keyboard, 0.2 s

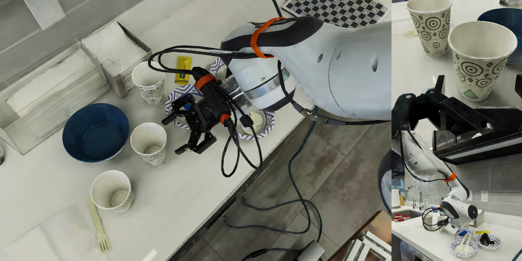R -70 676 329, -81 44 -37, -41 2 91, 84. Camera 759, 0 89 46, 100 0 0

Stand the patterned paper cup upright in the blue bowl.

> a12 f9 s6
